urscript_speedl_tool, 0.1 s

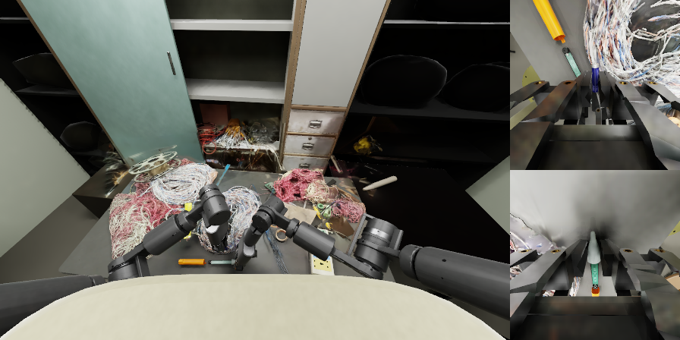R -74 779 272, -28 96 1, -2 0 -100, 18. L -132 722 312, -1 100 -1, 38 1 92, 9. Base. Camera 800, 0 68 73, 100 0 0

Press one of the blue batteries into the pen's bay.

speedl(in_tool([0.000, 0.000, 0.000, 0.00, 0.00, 0.00]), a=5) # right
rq_move(255) # right
speedl(in_tool([-0.026, -0.068, -0.009, 0.00, -0.03, -0.76]), a=5) # left
rq_move(238) # left
set_base([0.000, 0.000, 0.00])
